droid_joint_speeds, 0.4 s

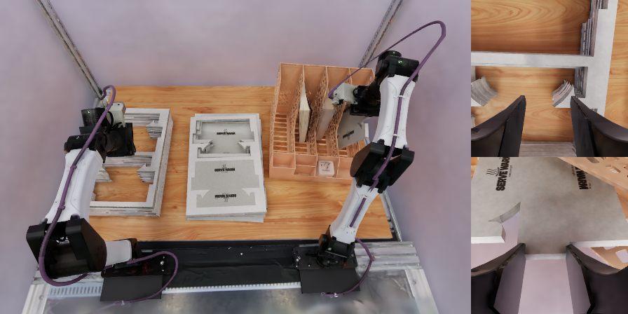R joints -18 121 137 -88 -5 -102, 426 -467 238, 30 -1 -95, 95 -10 30, 40. L joints 7 76 65 -40 5 5, 333 332 179, 62 -2 -78, -1 -100 2, 40. Camera -139 5 936, 49 -3 -87, -4 -100 2

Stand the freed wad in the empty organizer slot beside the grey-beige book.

[0.01, -0.01, -0.02, 0.01, 0.01, 0.00, 0.20, 0.00, 0.00, 0.00, 0.00, 0.00, 0.00, 0.53]
